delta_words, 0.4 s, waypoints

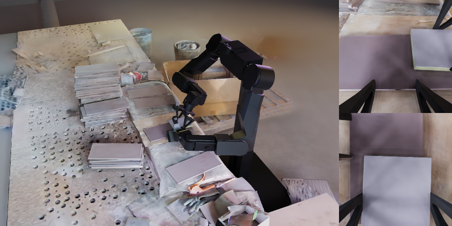R 72 1187 1638, -40 89 -20, -41 2 91, 96. L 16 1190 1527, -37 52 77, 91 2 42, 60. Camera 1214, 0 56 83, 100 0 0

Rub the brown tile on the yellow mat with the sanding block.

R left 48 down 5 near 13 tipaway 1 cw 2 close 11 L right 2 down 6 near 2 tipnear 1 ccw 1 tipright 2
